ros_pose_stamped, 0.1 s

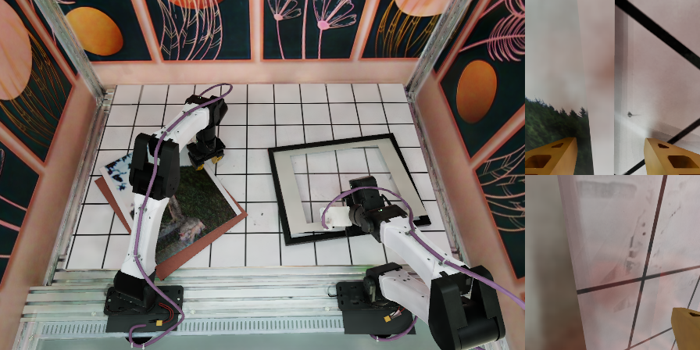R 230 -263 39, 48 3 -88, 87 12 48, 70. L 418 167 15, -9 11 -99, 54 -83 -14, 40. Camera -165 1 948, 50 -1 -87, -2 -100 0
right_pose: {position: {x: 0.2298, y: -0.2633, z: 0.0394}, orientation: {x: 0.639, y: 0.729, z: 0.175, w: 0.173}}
right_gripper: {position: 0.0697}
left_pose: {position: {x: 0.4183, y: 0.1668, z: 0.0153}, orientation: {x: -0.956, y: -0.285, z: 0.028, w: 0.067}}
left_gripper: {position: 0.0404}

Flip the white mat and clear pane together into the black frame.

right_pose: {position: {x: 0.2154, y: -0.2660, z: 0.0430}, orientation: {x: 0.648, y: 0.733, z: 0.145, w: 0.147}}
right_gripper: {position: 0.0700}
left_pose: {position: {x: 0.4192, y: 0.1658, z: 0.0132}, orientation: {x: -0.956, y: -0.285, z: 0.024, w: 0.066}}
left_gripper: {position: 0.0401}
